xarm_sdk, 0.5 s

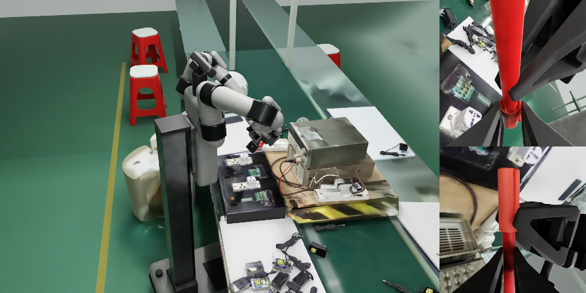R 323 -40 268, 30 58 -76, -40 80 45, 10. L 297 -30 241, -37 -92 -13, -61 14 78, 19. Base. Camera -471 -1369 1277, 32 76 -56, 92 -39 0
right.set_servo_cartesian([323.0, -39.9, 268.4, 149.2, 27.9, -168.9])
right.set_gripper_position(93)
left.set_servo_cartesian([297.2, -30.4, 241.3, 99.3, -37.9, -27.6])
left.set_gripper_position(175)
base.move(0.0, 0.0, 0.0)

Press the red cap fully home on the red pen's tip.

right.set_servo_cartesian([321.2, -36.6, 270.0, 148.8, 25.3, -167.5])
right.set_gripper_position(0)
left.set_servo_cartesian([289.8, -27.8, 241.2, 97.9, -35.3, -26.1])
left.set_gripper_position(0)
